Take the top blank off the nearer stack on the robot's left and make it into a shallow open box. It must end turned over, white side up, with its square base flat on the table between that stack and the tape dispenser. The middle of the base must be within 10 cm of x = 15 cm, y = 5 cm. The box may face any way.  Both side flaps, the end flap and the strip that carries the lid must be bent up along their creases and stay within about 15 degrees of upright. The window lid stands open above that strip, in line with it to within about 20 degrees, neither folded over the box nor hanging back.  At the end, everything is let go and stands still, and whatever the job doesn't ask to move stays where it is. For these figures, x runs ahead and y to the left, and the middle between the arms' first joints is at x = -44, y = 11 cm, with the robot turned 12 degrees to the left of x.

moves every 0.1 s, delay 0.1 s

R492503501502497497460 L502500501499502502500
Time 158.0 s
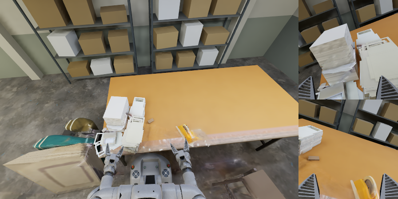C549 R550764358496535594594469516119e534729195 L419767354495536593594532493119e374702213

R485506503503493494460 L505501502499505503500
R474511504504489492460 L510502503498508505500
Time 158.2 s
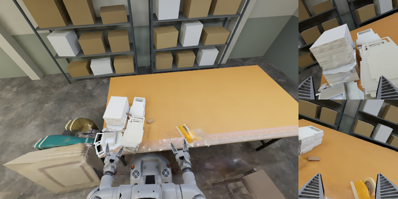C549 R547765359493533594592466519076e536729194 L420766355497537593593535490119e373701214

R470512505506487490460 L510503502497509507500e503500496
R468511506507487488467 L511504502496510507500e504502493
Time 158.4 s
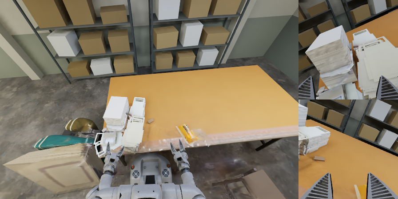C549 R541767360487530594588459525044e540730194 L423767355502539592591538482119e373701214

R467511507507487488490 L507499505498509507500
R465511507507486489500 L508499506498510508500
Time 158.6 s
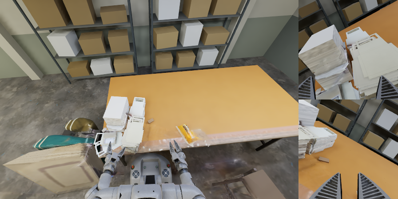C549 R536770360481527594582451531032e544732195 L424767356505541591588542476119e373700214

R465511507507486489500 L510500504498511508500e499501503
R465511507507486489500 L511502503497510507500e500505501
